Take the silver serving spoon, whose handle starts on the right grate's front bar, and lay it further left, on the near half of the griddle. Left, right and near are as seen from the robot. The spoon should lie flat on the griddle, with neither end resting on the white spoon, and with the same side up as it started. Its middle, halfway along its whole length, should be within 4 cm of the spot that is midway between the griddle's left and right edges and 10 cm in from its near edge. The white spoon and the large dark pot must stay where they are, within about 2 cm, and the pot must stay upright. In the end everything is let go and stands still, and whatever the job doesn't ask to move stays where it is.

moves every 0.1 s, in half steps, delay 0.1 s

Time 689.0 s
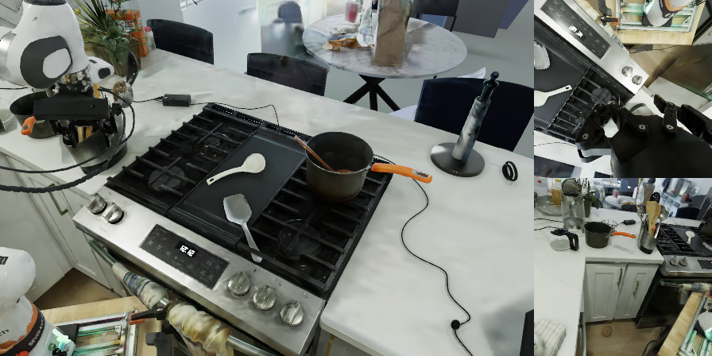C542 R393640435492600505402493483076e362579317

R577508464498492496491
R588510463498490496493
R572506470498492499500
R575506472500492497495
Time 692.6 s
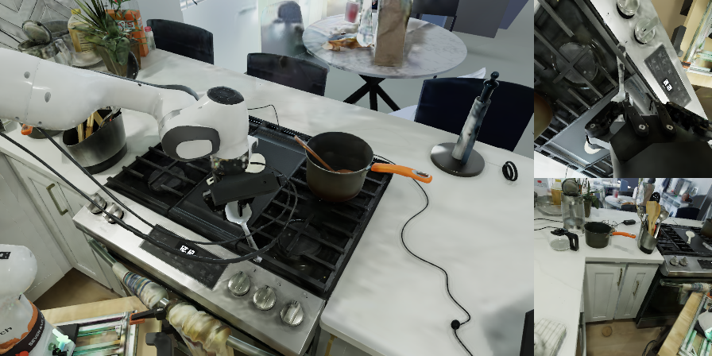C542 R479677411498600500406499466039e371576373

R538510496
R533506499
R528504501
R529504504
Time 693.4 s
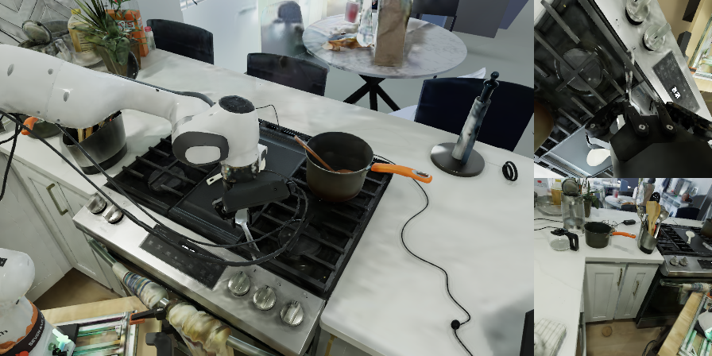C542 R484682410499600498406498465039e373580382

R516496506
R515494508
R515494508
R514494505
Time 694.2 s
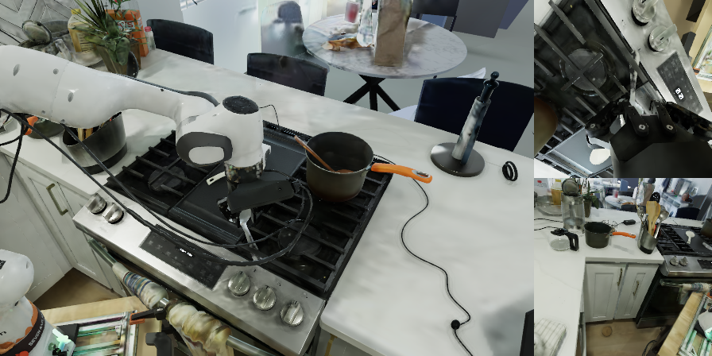C542 R486681411500600500407500464039e374581384

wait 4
R499510504
R501520508500498500500
R501532508
R503538505
R506538502
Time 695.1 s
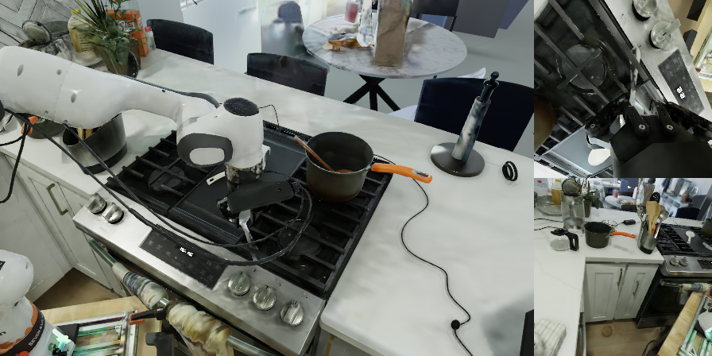C542 R485684412499600500407499464039e375581385

R506528500
R505526497
R504522498
R504524498
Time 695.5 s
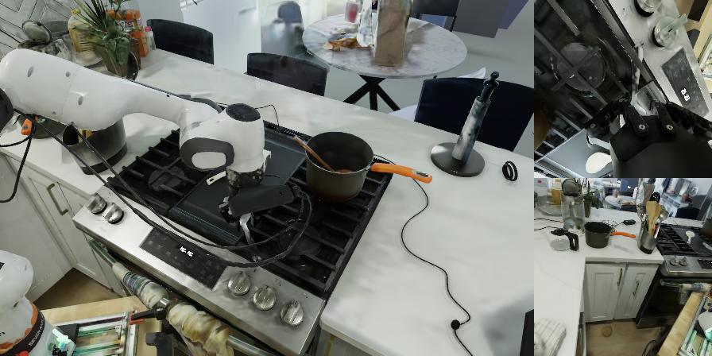C542 R486688412499600499407498463039e376583388

R503522497
R501524496
R501524496
R500520497
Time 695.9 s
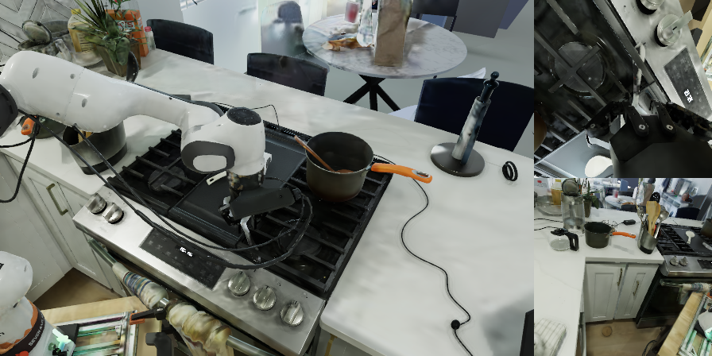C542 R486690412499600499407498463039e377584389

R500514497
R500510497503498497460
R500508497503498497460
R500506497503500497463
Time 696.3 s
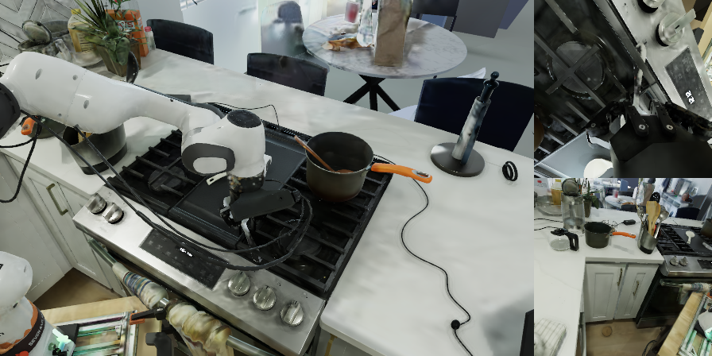C542 R486691412499600499407498463025e377584389

R500506497503500497474
R498506499503500497484
R494506500501500498487
R492506501503500500487
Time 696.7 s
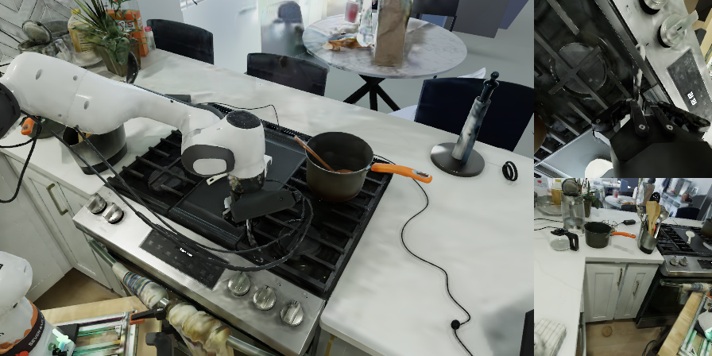C542 R487691412500600499407500463013e377584389

R490506499502500501487
R490506499
R490506499
R490506499
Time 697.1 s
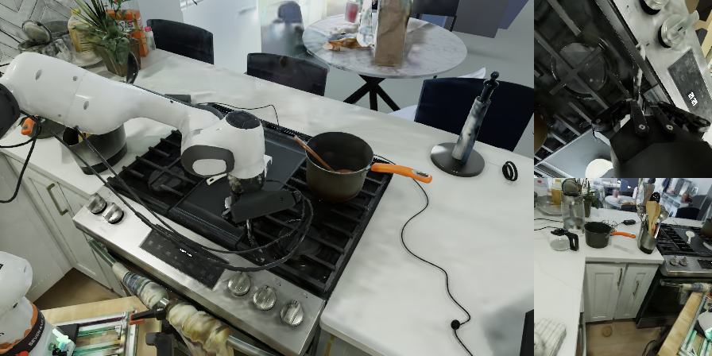C542 R487691412501600499407501463012e377584389

R490506499
R490506499
R490506499
R490506499
R490506499
R490506499
R490506499
R490506499
R490506499
R489496501502498501490
R489486501500496503490
R486476507500484503490
R484464510500472503490
R479454518499458502490
R474446527500450503490
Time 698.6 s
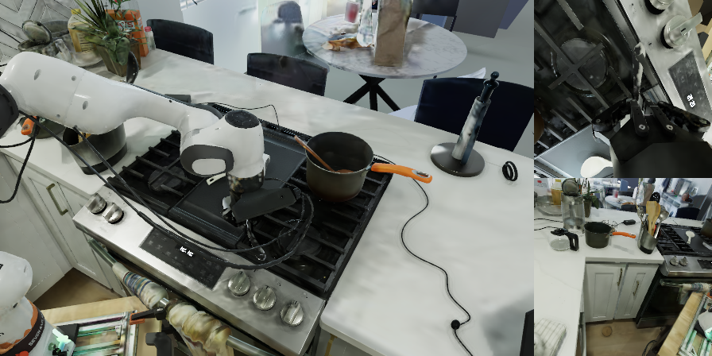C542 R487690413501600499411501454012e376583387

R466442539500446503490
R459444547500442503490
R452450551499442504490
R447456557499442504490
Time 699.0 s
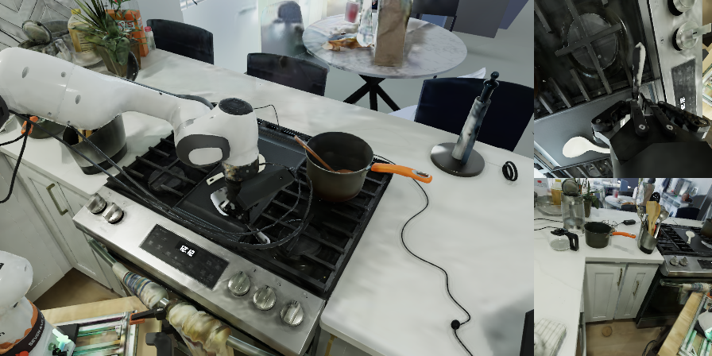C542 R482685421502600501430502429012e374580383

R444466558499442504490
R444476558496442505490
R447488552496442505490
R451498547496442505490
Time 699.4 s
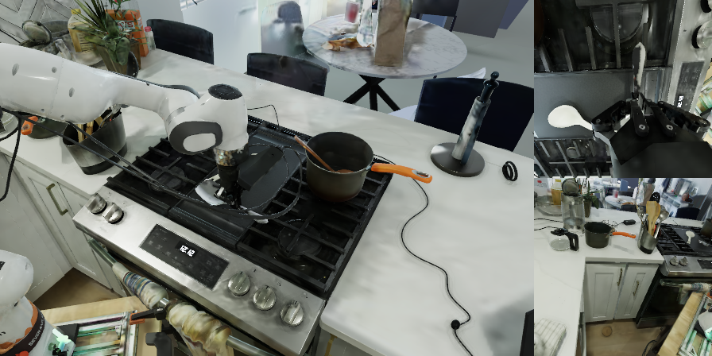C542 R477683430502600502450502413012e373579381

R464498527495458503490
R471506518496458502490
R478510510496460502490
R483510507496466502490
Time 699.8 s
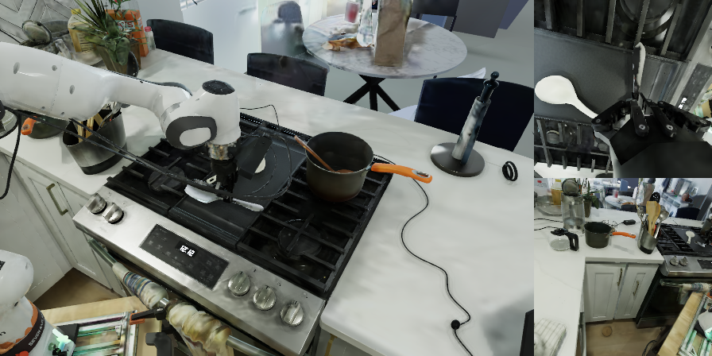C542 R472685436500600501471501404012e372579382

R490514502497474500490
R497514500498480499490
R503516497497484497490
R504512495497490500490
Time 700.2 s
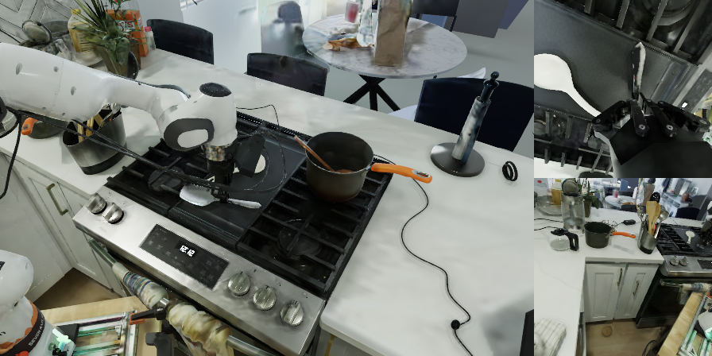C542 R469688437500600501483501401012e372579382

R507512495497494500490
R508512497
R508514497
R510516498
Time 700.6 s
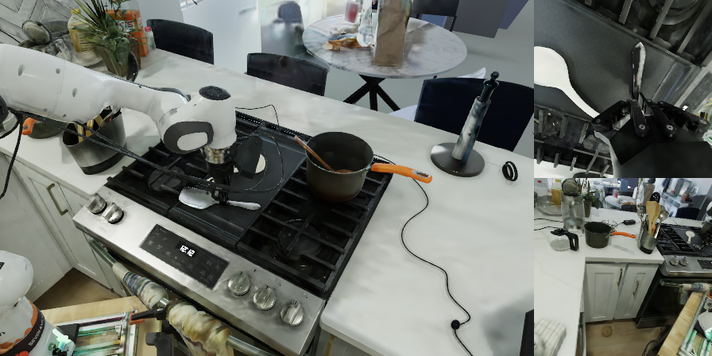C542 R469690437500600501486501401012e372579383

R510516498
R510510498
R510506498
R510506498
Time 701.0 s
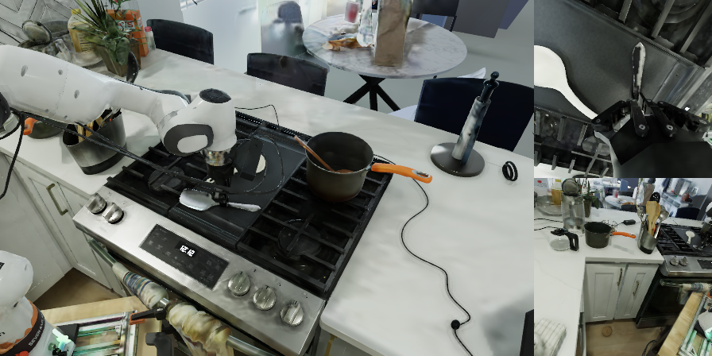C542 R469691437500600501486501401012e372580383

R510506498
R508506497
R507506498
R507506498
R507506498
R507506498496500499521
R507506498496500499521
R507506498496500499521
R507500501498500499512
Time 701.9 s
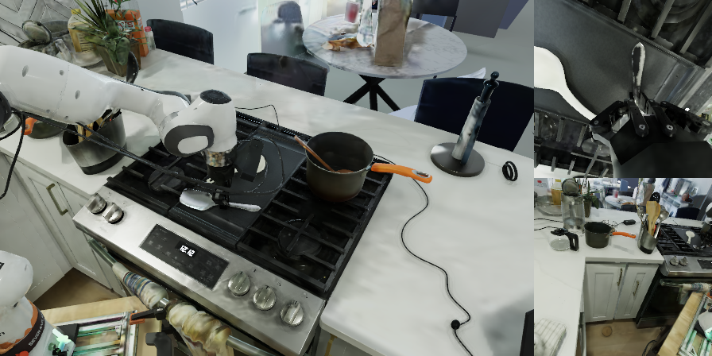C542 R470692437500600500486500401032e373580384

R504498501
R502496501
R502496501
R502496501
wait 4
R500482500500500500506
R500468500500500500506
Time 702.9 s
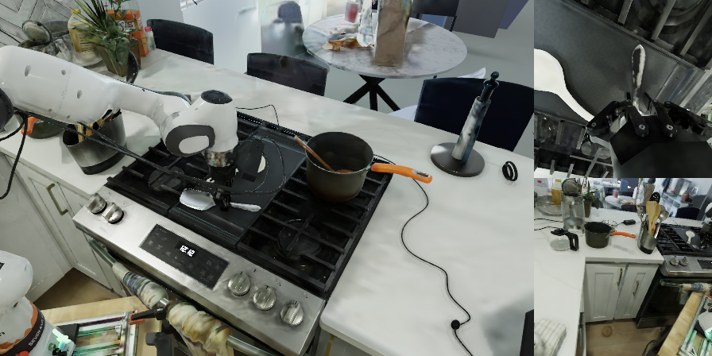C542 R470692437501600500486500401035e373580385

R498438499500500500519
R494414495499500502515
R487386491497502503529
R481368489499502504519
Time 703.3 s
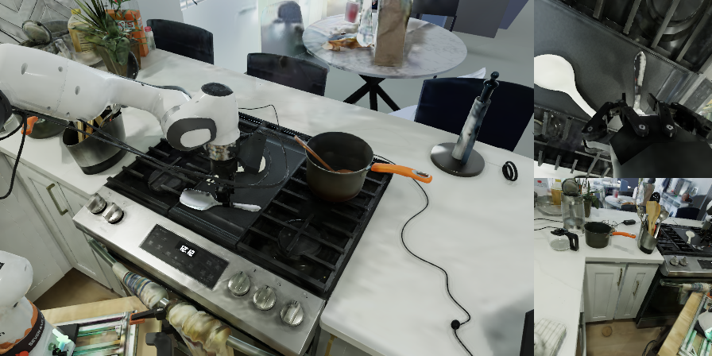C542 R473682438502600500488501401059e372579381

R477368490499504504534
R475378489499504504526
R475406486498506506516
R476430485496506505506
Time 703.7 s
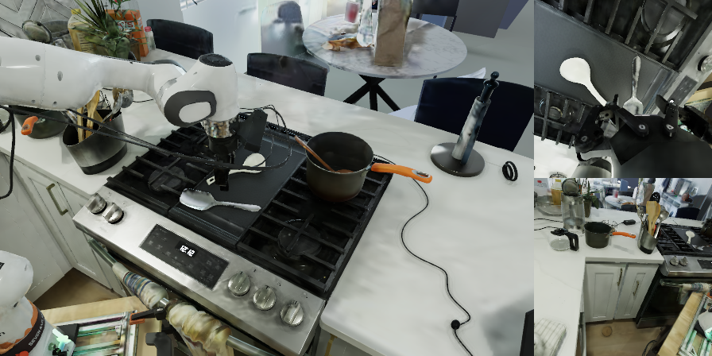C542 R473667439502600502488503401089e372577376

R479458484495506503500
R479478484493504502500
R479488484493504502500
R478492486493504502500
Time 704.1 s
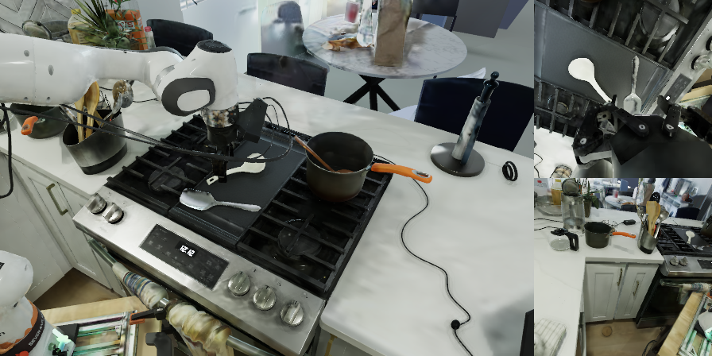C542 R473663439502600502488503401088e372576374

R478490486495506503500
R479490484495506503500
R482490487497504503500
R488492492
